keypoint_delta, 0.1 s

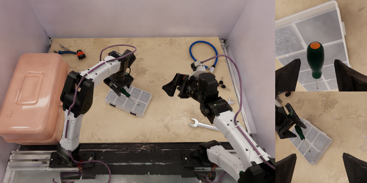R 162 761 446, -51 44 74, 82 50 26, 85. L -74 906 513, -14 98 11, 67 1 74, 61. Camera 965, 0 87 48, 100 0 0

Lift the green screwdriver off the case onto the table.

R500500500 L499505499497500495504500501
